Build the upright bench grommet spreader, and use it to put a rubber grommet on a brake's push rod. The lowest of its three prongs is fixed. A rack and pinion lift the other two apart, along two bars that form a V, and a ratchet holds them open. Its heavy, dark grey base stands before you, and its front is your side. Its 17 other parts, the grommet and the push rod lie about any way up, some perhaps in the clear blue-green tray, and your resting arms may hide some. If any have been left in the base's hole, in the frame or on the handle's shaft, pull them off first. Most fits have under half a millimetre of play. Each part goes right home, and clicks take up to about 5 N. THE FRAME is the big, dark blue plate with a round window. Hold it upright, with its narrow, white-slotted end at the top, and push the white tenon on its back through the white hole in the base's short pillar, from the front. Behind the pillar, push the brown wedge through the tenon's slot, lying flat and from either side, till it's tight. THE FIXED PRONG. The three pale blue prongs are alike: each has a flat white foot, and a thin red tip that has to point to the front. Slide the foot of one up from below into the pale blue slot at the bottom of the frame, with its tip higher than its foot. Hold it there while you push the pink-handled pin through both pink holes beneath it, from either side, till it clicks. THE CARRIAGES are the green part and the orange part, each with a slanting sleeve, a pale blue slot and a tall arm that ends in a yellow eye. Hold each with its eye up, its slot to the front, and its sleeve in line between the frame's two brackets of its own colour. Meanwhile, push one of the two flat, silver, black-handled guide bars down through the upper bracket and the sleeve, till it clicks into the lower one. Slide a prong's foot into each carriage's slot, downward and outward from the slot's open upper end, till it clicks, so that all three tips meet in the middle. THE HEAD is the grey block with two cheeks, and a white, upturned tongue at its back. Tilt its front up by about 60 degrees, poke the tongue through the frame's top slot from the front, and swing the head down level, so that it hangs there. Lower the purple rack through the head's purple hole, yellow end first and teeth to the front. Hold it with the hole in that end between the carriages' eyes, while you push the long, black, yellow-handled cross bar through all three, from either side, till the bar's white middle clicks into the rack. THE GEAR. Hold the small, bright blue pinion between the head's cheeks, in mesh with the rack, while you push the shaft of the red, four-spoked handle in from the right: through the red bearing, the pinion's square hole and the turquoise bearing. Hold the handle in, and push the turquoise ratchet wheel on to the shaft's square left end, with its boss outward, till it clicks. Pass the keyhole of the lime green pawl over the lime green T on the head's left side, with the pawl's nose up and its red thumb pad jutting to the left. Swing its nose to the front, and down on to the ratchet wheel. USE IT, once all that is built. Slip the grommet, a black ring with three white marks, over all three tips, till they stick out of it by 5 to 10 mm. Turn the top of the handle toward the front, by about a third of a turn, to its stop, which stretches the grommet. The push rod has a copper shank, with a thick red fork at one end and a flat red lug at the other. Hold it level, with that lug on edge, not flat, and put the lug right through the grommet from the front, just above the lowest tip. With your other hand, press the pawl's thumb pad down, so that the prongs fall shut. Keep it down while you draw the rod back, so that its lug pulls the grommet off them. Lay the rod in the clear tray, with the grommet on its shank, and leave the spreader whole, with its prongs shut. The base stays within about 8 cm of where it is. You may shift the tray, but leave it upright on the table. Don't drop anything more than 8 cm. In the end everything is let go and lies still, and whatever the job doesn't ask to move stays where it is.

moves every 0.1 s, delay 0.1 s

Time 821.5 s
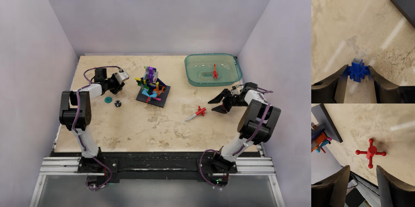C561 R580720368440570539551571451049 L447729408550564559557527422035

R498510492493501503500
R498507494495501502500
R498502495497500502500
R498499496
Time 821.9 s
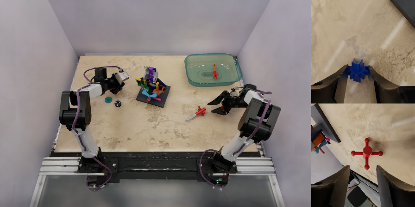C561 R579723367439571536549569447049 L447729408550564559557527422035

R499498498
R499498499
hold
hold
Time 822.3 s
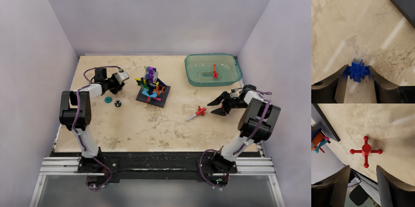C561 R579723366439571535549568446049 L447729408550564559557527422035

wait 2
R500499502
R500499502
hold
R500499502
hold
R497506504
R494514506
R492517507
R490518506
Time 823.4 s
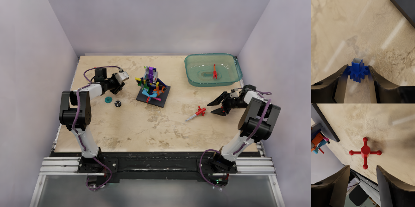C561 R579725366439571535549569446049 L447729408550564559557527422035

R488515505500500500494
R489512506501500500494
R490511505500501500491
R491511505500501500495
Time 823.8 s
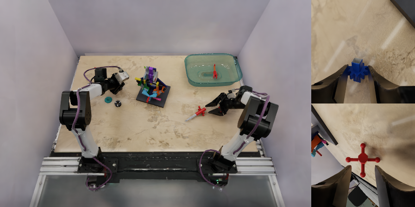C561 R577728368439571535549569447043 L447729408550564559557527422035

R490512504
R490512504
R492509503
R492509503
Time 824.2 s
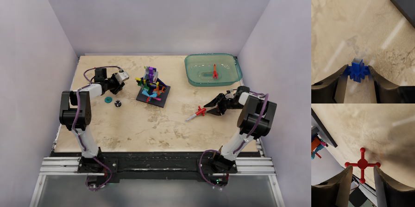C561 R576731369439571535549569447039 L447729408550564559557527422035

R492509503
R491510503
R491510502
R493508501
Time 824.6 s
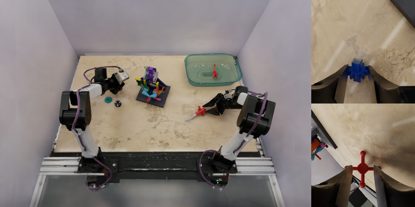C561 R574732370438570536549569447039 L447729408550564559557527422035

R494506501
R495505500
R495505499
R496505499
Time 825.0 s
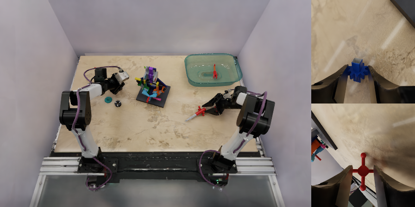C561 R574733370438570536549570447039 L447729408550564559557527422035

R496505499
R496504499
R498503500
R500503500
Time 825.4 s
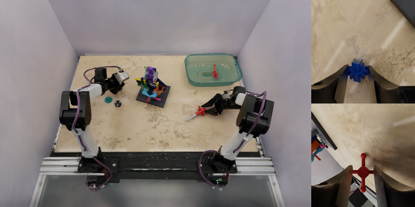C561 R572733370438570535548570447039 L447729408550564559557527422035

R502502500
R502501500
hold
hold
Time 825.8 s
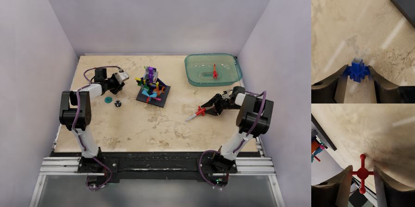C561 R573734370439571536549569447039 L447729408550564559557527422035

hold
R500500499500500501461
R500500499500500501461
R500500499500500501475
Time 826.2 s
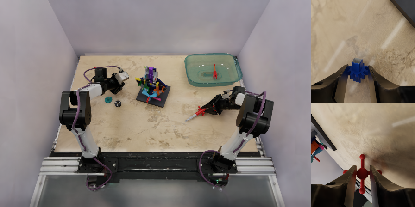C561 R573734370439571535549569446021 L447729408550564559557527422035

R500500500500500501483
R500500499500500501483
R500500499500500501483
R500494499
R499489499
R499483499
R499478499
R499478502
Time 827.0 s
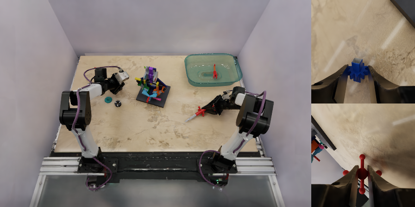C561 R572734369438571534548568445018 L447729408550564559557527422035

R501478505503499499490
R501480507505499499490
R502481506505500499490
R502482506505500499490
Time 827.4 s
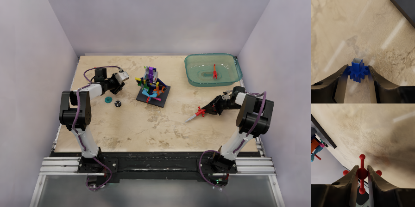C561 R572733368438571532548567443018 L447729408550564559557527422035

R502483506505500499490
R501484506504499499490
R501490505503499499490
R500496502
